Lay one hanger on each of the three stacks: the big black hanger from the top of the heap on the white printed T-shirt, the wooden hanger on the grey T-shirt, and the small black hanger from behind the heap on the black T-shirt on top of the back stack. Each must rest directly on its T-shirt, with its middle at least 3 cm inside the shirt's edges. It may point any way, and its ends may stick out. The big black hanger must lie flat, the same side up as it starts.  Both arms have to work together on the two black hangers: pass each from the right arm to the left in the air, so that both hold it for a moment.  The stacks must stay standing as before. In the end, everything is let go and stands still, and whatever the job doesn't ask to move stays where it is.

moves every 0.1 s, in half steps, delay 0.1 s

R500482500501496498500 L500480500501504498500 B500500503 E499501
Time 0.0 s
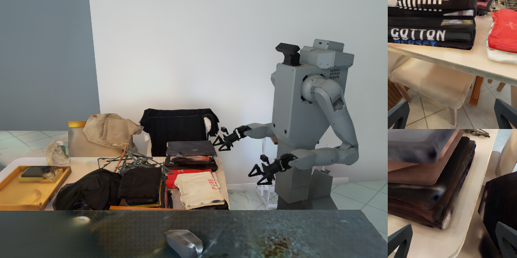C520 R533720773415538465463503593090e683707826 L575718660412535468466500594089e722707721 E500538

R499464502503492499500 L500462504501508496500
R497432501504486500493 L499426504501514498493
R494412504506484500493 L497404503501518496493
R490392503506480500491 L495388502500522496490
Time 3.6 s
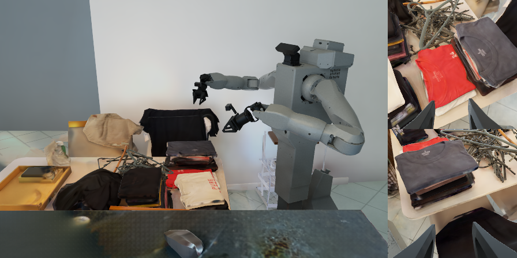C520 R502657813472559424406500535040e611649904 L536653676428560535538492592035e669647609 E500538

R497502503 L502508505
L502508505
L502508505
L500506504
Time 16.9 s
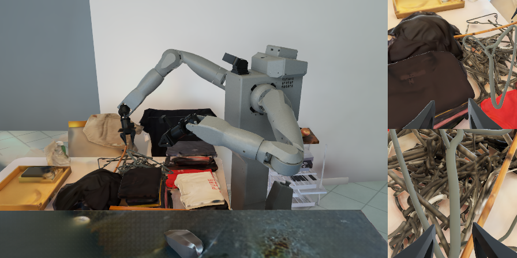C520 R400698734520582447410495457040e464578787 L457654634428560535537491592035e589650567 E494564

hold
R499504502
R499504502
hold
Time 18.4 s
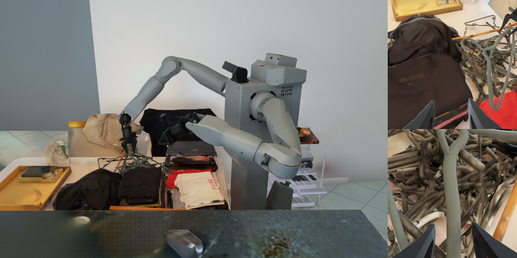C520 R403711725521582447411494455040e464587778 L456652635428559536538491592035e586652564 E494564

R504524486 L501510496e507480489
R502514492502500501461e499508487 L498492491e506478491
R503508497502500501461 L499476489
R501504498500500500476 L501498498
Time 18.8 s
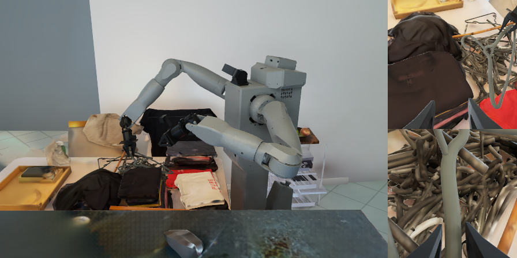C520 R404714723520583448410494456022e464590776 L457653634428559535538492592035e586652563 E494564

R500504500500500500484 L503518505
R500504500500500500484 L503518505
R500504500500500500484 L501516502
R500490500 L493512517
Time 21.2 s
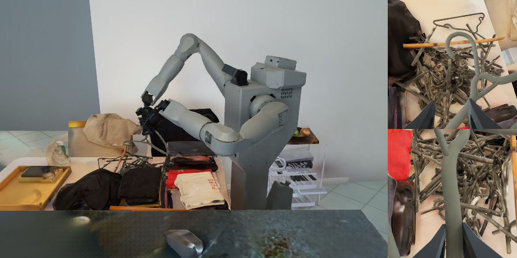C520 R427683738500583444400501501018e492557802 L429662689442575531521477595035e528639589 E494564

R502494501 L476506552499498496500
L479494542501498498500
L483504535501498496500
L488510528
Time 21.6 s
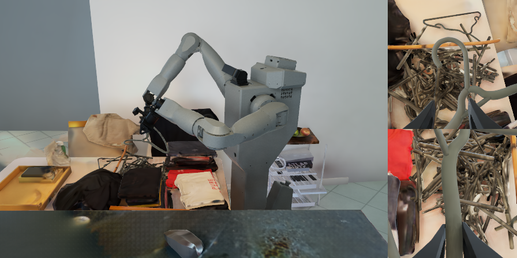C520 R428682739500583444400501502018e493556803 L424663698444577530519476595035e520637597 E494564

R497498497 L494522523500500494500
L497522520e486532523
L494516521501500496500
L495516519
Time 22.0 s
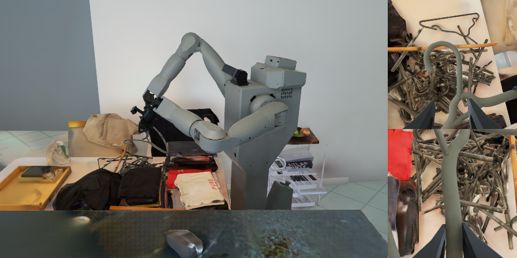C520 R428682739499582443400501503018e493556803 L422663702445578530517475595035e517642601 E494564

L494514515499498496500
L494512515
L500516515
L504518509
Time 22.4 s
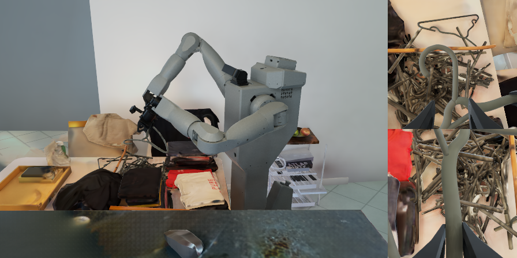C520 R428682739499582443400501503018e493556803 L420663704445578530516475596035e515645605 E494564

L501512502
L501510502
L501510502
L501510502
L501508502
L501506502
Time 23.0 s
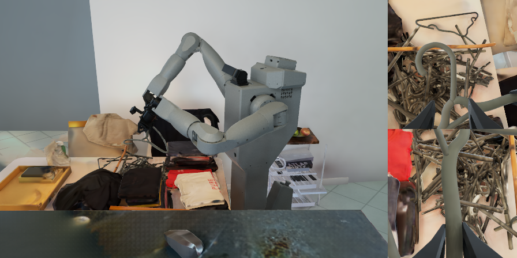C520 R428682739499582443400501503018e493556803 L421664705446579530516475595035e515645605 E494564

L501504502
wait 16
L485528509
L473550516501498498500
L470562519e484502523
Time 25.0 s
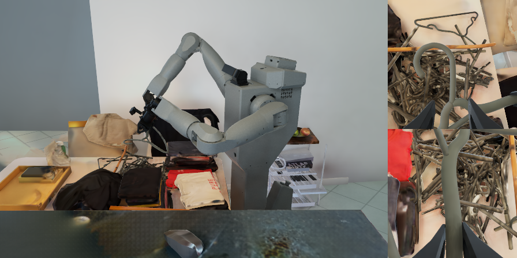C520 R428682739499582443400501503018e493556803 L419666706446579530516475596035e514645606 E494564

L480556522501498496500e487494519
L478532511
L475506508
L480510505
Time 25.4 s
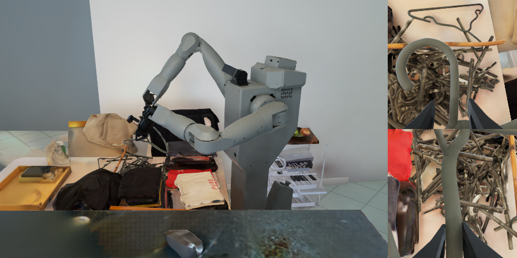C520 R428682739499582443400501503018e493556803 L415678709448580529514474596035e512647610 E494564

L486516507
L488516505
L491518504
L491518504e496500507
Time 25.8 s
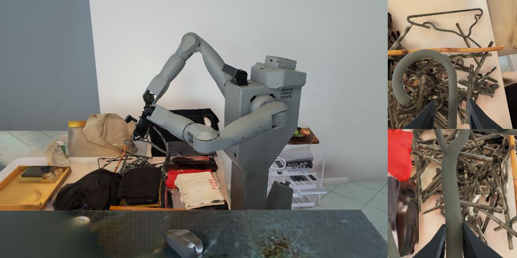C520 R428682739499582443400501503018e493556803 L413678710447580529514474596035e511647612 E494564

L491518504e496500507
L491512504
L491502502499500502466
L494498500500500500466
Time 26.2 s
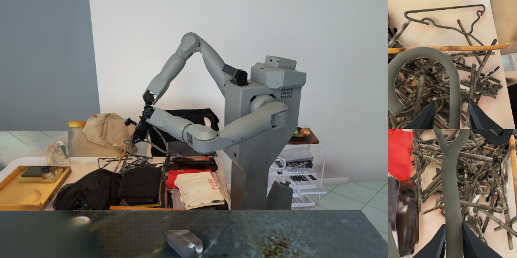C520 R428682739499582443400501503018e493556803 L412683711448580529514475596027e510648613 E494564

L496498499500500500481
L496496499500498500490
L497498497500498500490
L496498499499498502490
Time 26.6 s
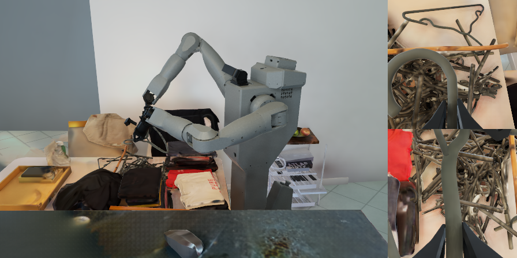C520 R428682739499583444400501503018e493556803 L412683712448580530515475596012e510647613 E494564

L497498497
L497498497
L496498499
R500504500
hold
R500504500
R500504500
R502504501
R502504501
R502504501
hold
hold
R502504501
R502504501
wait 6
R500502500498500499518
R500502500500500500518
R500502500500498500516
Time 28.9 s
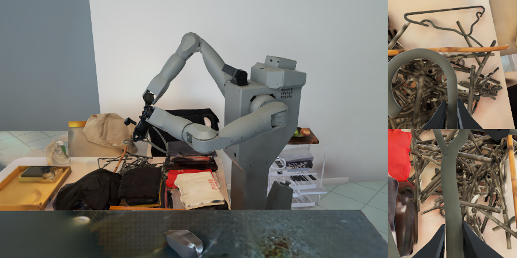C520 R427682739498582443400500503025e494556803 L411682711447580529514475596012e510647613 E494564

L506508502
L506508502
L504508501
L504508501
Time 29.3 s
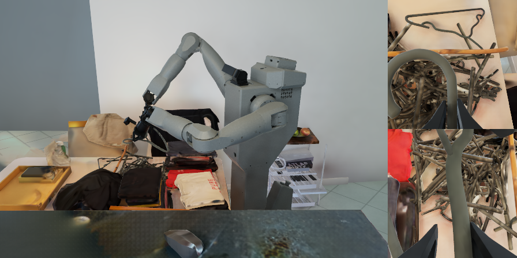C520 R428682739499582443400501503034e494556803 L411681711447580529514475596012e510647613 E494564

R500488508 L502506501
R500472516 L502506501
R491454535 L506506493
R481444547 L510506486
R481464532 L507506487
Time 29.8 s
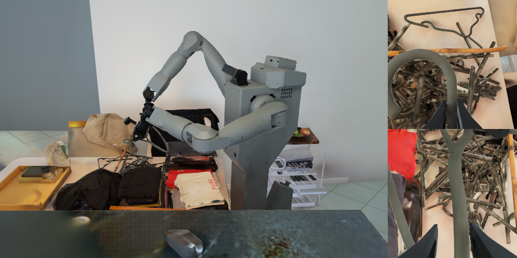C520 R428676743501582443400502501034e497554805 L411681712447580529514475596012e510647613 E494564

R468474527e511508528 L517508465501498498490
R456478532501502502500e502516525 L529508444501496498490
R448488524503504505500 L538508427500494500490
R445498504506504508500 L537510421502494501490
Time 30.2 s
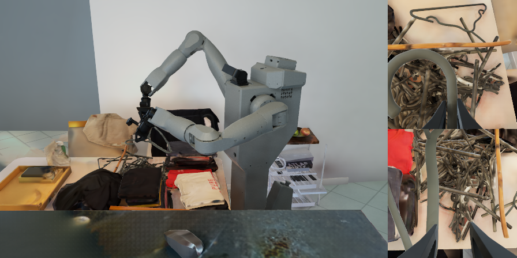C520 R421670749498582443400500502034e499554809 L416681706447580529514475596012e514647607 E494564

R450506485507500506500 L539510423502494501490
R468508487505500503500 L526510449
R465510483505502503500e479514486 L525508451500496500490
R458508470509502506500e475516479 L531506444500494500490
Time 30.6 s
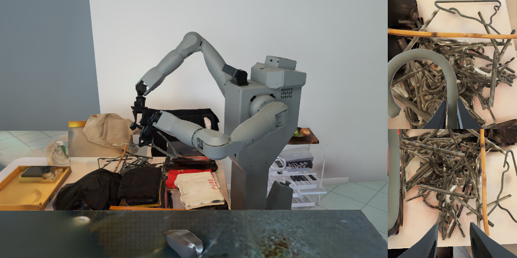C520 R413669748496584446400496502034e496556806 L422683692446580526510475596012e523648596 E494564

R448506455508502510500 L544506437
R466512472507502506500 L529508446501494498490
R469520475505502503500 L528508441501492498490
R466526470505502505500 L533508438502490501490
